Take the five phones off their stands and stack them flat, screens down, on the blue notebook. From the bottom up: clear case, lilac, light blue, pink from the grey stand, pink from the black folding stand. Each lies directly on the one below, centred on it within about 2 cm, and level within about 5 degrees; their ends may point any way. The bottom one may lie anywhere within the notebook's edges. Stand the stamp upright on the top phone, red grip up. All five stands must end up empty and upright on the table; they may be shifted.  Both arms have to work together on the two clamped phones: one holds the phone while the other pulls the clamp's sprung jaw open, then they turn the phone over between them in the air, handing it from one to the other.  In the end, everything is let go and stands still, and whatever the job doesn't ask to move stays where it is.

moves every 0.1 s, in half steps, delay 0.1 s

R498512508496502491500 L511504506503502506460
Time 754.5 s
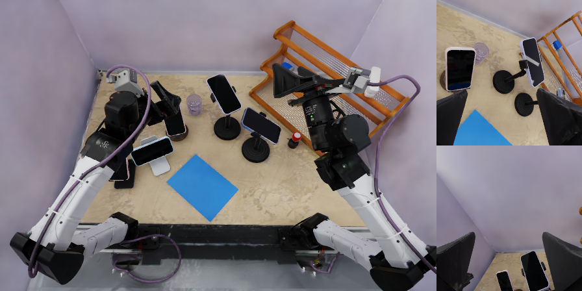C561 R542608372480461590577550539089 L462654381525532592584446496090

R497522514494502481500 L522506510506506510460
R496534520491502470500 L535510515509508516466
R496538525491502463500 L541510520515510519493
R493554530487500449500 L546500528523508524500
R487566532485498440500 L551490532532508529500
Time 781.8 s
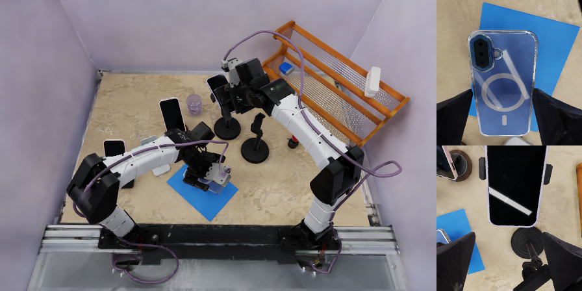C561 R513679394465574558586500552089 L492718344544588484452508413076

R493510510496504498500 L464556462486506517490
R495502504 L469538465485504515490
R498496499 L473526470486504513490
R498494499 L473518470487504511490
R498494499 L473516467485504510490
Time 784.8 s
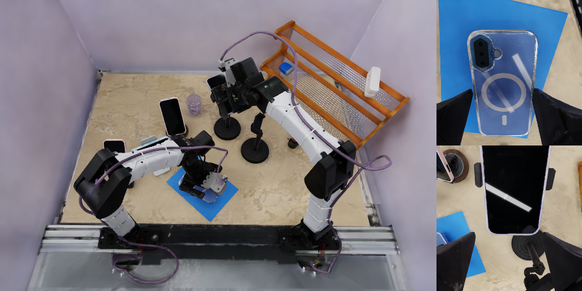C561 R512681396467576557587500550089 L487728339535590475448497415076

L509520512
L507520508
L502520505
L497524501
L496526498
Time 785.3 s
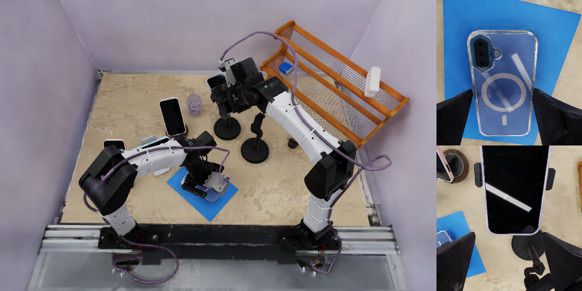C561 R512681396467576557587500550089 L489731341536590476448499415076

L496522500
L497520501
L497518501
L497514501
L496512500
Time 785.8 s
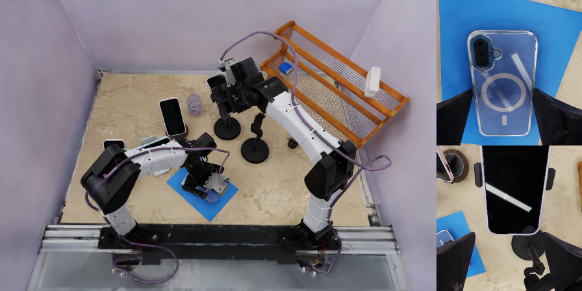C561 R512681396467576557587500550089 L489733341537590476448499415076

L495510497
L495510497
L495510497
L495508497
L494508499
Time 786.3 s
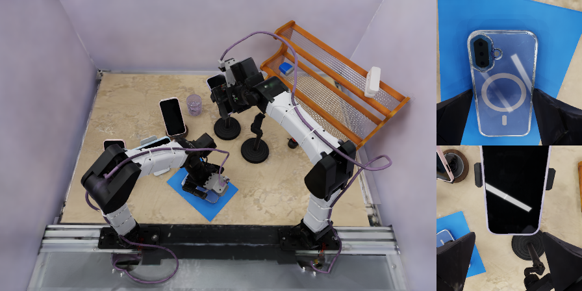C561 R512681396467576557587500550089 L489734341537590477448499415076

L495506497
L495506497
L495506497499502502515
L495506497499502502515
L495504497499502502514
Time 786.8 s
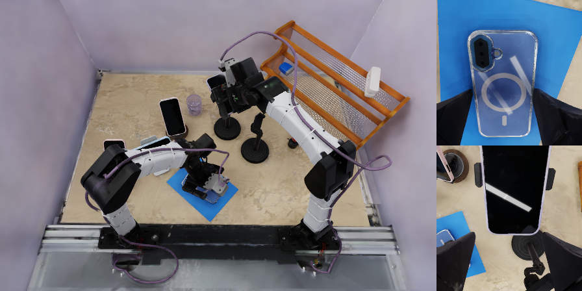C561 R512681396467576557587500550089 L489734340537590476448499415082

L496506503
L496504503
L496504503
L497504501
L495480504507498495500
